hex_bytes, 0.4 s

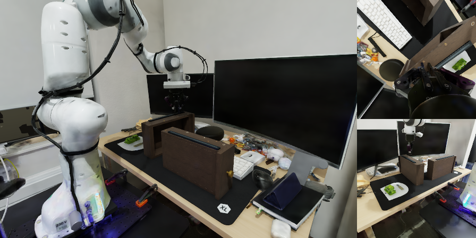R -17 259 998, 0 100 0, -100 0 2, 19. Camera 488, -1 29 96, 100 3 0

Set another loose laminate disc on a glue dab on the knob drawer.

8077F9801800800800C85
